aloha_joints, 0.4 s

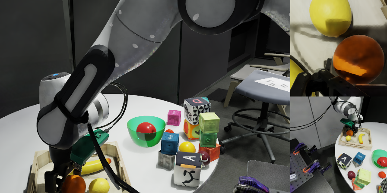R joints 7 51 -9 -95 11 144 -5, 670 -7 29, 0 -1 -100, 2 100 -1, 88. Camera 234 547 570, 32 -88 -35, -94 -34 0
[0.129, 0.888, -0.149, -1.652, 0.190, 2.522, -0.082, 1.00]

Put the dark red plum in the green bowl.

[0.134, 0.827, -0.157, -1.687, 0.185, 2.492, -0.081, 0.99]
